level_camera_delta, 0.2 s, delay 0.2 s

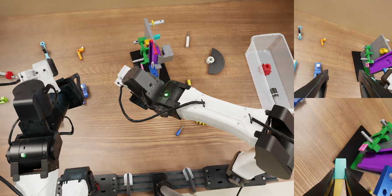R -28 729 336, -28 76 58, 55 -37 75, 15. L -210 581 284, 4 49 87, 93 -34 15, 43. Camera 891, -1 93 37, 100 1 0

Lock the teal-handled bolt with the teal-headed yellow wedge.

R517475472513456500485 L536511511476503466501
